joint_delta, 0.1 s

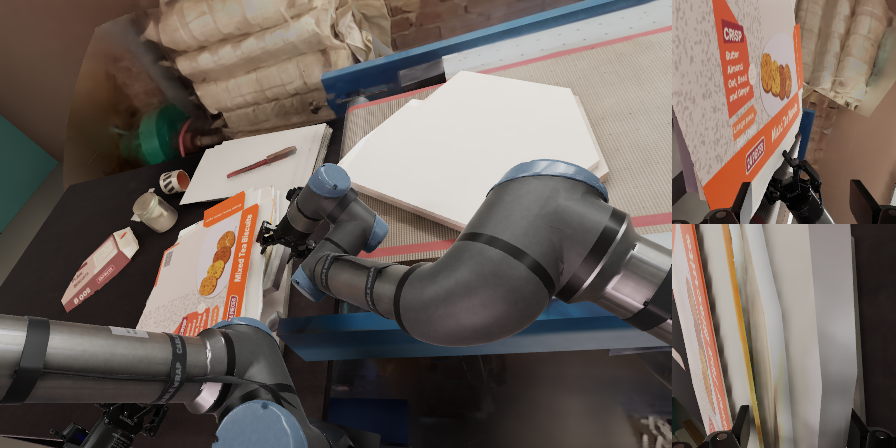R joints -25 -164 -45 -20 119 67, 425 581 177, -19 73 -66, 7 -66 -75, 65. L joints 43 -116 -125 -105 44 68, 86 692 261, 98 0 -18, 18 20 96, 69. Camera -7 5 899, 53 44 -73, 26 -90 -35

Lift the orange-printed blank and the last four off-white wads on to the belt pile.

R500500500500500500461 L410381699491454447501
